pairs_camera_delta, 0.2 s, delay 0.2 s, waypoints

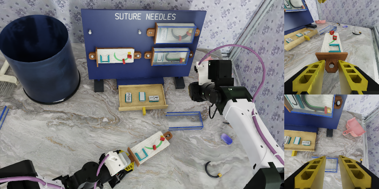R 205 -19 819, -9 -11 99, 99 -16 7, 28. L -48 229 776, 74 -23 63, 55 74 -38, 28. Camera 841, 11 -51 -85

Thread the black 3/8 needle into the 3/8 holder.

R: position x=+110 y=+51 z=+53 rotation rx=-22.4 ry=+2.3 rz=-0.9 grip=-1 | L: position x=+1 y=+1 z=+0 rotation rx=-0.2 ry=+0.3 rz=+0.1 grip=-14
